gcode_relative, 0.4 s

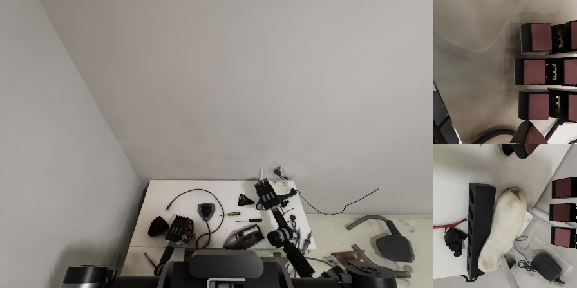R 621 -274 147, 41 72 -57, 89 -45 7, 66, tips -27 91 162, -18 158 184, -23 181 160, -21 200 131. L 416 198 26, 23 -97 -11, -83 -25 49, 7, tips -15 -101 153, -29 -103 125, -38 -123 103, -33 -141 76. Camera -51 12 1410, 68 2 -73, 1 -100 -2

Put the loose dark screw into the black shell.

T1 G91 G1 X0.0 Y0.0 Z0.0 A0.0 B0.0 C0.0 S65.1
T2 G91 G1 X-14.6 Y-10.4 Z0.4 A0.2 B-0.2 C-6.4 S6.2
